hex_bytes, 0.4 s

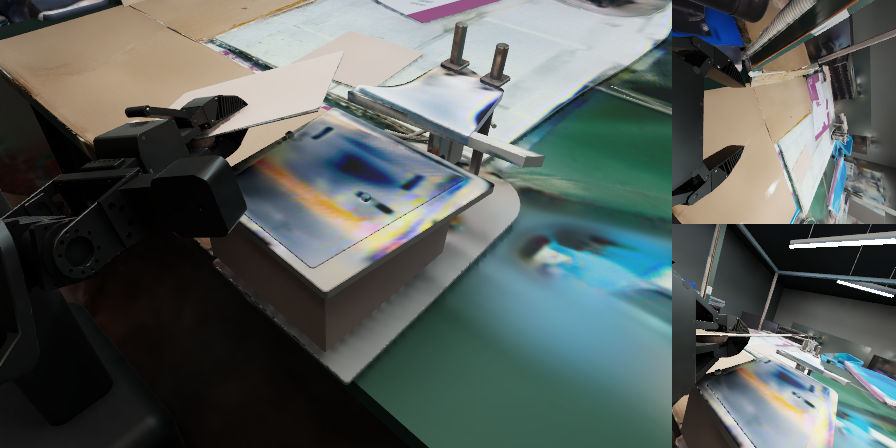R -105 278 450, 42 8 90, 28 94 -21, 4. L -601 290 1150, 75 58 31, 37 2 -93, 94. Camera 501, 0 69 72, 100 0 0

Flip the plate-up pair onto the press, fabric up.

9C293175F69EAB4A0CFFF800800800800800800000
